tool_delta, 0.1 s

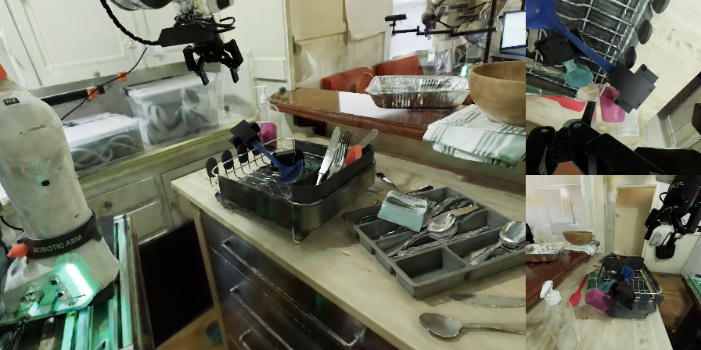R -126 146 896, 14 96 25, -92 4 38, 84. Camera 484, -4 43 90, 99 10 0

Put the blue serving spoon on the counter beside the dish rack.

R496495533505496472500
